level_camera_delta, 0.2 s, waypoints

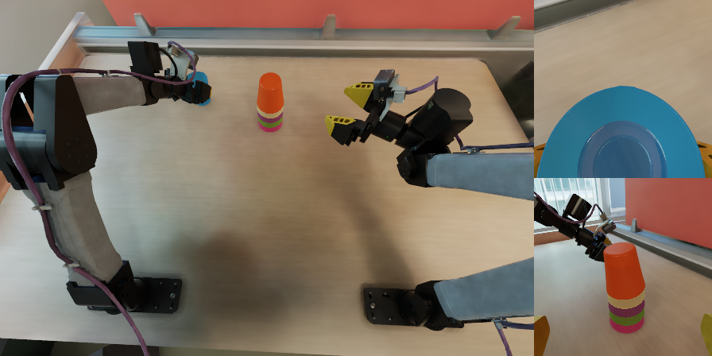R 160 369 345, -83 2 55, 55 2 83, 93. L -228 496 552, 40 59 71, 87 0 -49, 71. Camera 559, -1 91 41, 100 1 0

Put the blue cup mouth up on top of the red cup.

R500500500501500500501 L503469498500500500497
